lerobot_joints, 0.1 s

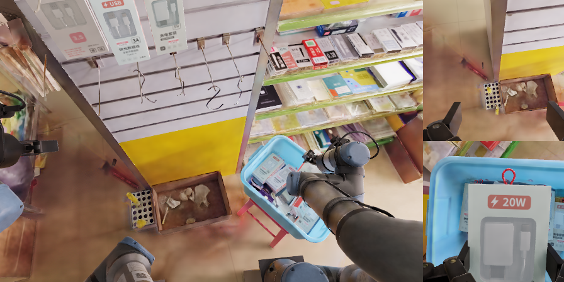R joints -101 -97 -139 -20 92 34, 400 -497 889, 24 0 -97, -69 -70 -17, 75. L joints -44 -55 -110 -84 70 41, 380 369 1278, 48 0 -88, 1 -100 1, 88. Camera 55 -48 1869, 46 -4 -89, -9 -100 0
{"right_j1.pos": -100.7, "right_j2.pos": -97.3, "right_j3.pos": -139.2, "right_j4.pos": -19.6, "right_j5.pos": 92.5, "right_j6.pos": 34.4, "right_grip.pos": 86, "left_j1.pos": -44.4, "left_j2.pos": -54.5, "left_j3.pos": -110.2, "left_j4.pos": -84.0, "left_j5.pos": 69.9, "left_j6.pos": 40.6, "left_grip.pos": 100}

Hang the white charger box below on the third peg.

{"right_j1.pos": -94.0, "right_j2.pos": -82.9, "right_j3.pos": -139.0, "right_j4.pos": -31.6, "right_j5.pos": 89.0, "right_j6.pos": 33.6, "right_grip.pos": 85, "left_j1.pos": -44.4, "left_j2.pos": -54.5, "left_j3.pos": -110.2, "left_j4.pos": -84.0, "left_j5.pos": 69.9, "left_j6.pos": 40.6, "left_grip.pos": 100}
